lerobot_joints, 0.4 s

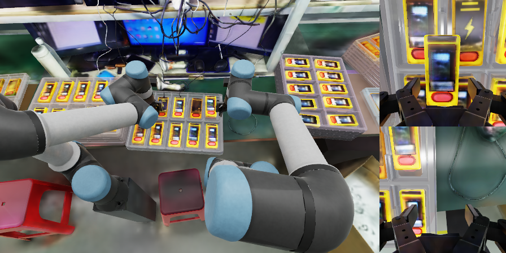R joints -191 -112 139 -117 -90 -6, 311 -231 139, 0 -1 -100, -9 -100 1, 68. L joints -223 -93 133 -129 -90 -38, 363 145 95, -1 1 -100, -9 -100 0, 68. Camera -171 -40 925, 48 -1 -88, -3 -100 0
{"right_j1.pos": -191.1, "right_j2.pos": -111.7, "right_j3.pos": 138.9, "right_j4.pos": -117.2, "right_j5.pos": -90.4, "right_j6.pos": -5.8, "right_grip.pos": 80, "left_j1.pos": -223.5, "left_j2.pos": -93.4, "left_j3.pos": 133.2, "left_j4.pos": -129.2, "left_j5.pos": -89.9, "left_j6.pos": -38.2, "left_grip.pos": 81}

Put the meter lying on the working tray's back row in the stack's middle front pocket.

{"right_j1.pos": -191.1, "right_j2.pos": -111.7, "right_j3.pos": 138.9, "right_j4.pos": -117.2, "right_j5.pos": -90.4, "right_j6.pos": -5.8, "right_grip.pos": 80, "left_j1.pos": -222.5, "left_j2.pos": -93.4, "left_j3.pos": 132.8, "left_j4.pos": -129.0, "left_j5.pos": -90.0, "left_j6.pos": -37.3, "left_grip.pos": 80}
